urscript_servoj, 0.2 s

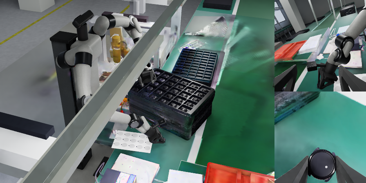R joints -29 38 -57 -85 47 17 5, 504 -113 47, 60 37 -71, 54 -84 1, 38. L joints -56 63 -93 -104 28 -50 -2, 357 44 309, 34 -94 0, -88 -32 -35, 59. Camera 836 -1455 1327, -28 78 -56, 94 34 0
servoj([-0.4984, 0.6710, -1.0016, -1.4784, 0.8182, 0.2904, 0.0910]) # right
rq_move(147) # right
servoj([-0.9844, 1.0966, -1.6275, -1.8141, 0.4824, -0.8669, -0.0351]) # left
rq_move(88) # left

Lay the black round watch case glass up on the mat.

servoj([-0.4917, 0.6182, -0.9815, -1.4149, 0.8015, 0.2922, 0.0693]) # right
rq_move(162) # right
rq_move(86) # left
